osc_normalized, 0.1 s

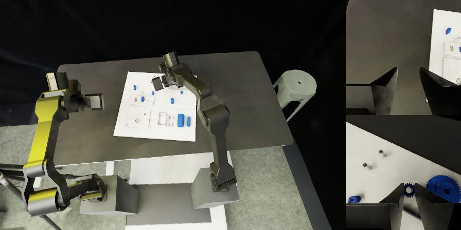R 513 -72 55, 55 20 -81, 33 -94 0, 12. L 330 277 182, 57 0 -82, 1 -100 0, 32. Camera -115 -49 865, 47 -3 -88, -8 -100 0

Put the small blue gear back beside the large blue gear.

[-0.010, -0.009, -0.015, 0.000, 0.000, 0.000, 1.00, 0.000, 0.000, 0.000, 0.000, 0.000, 0.000, 0.26]
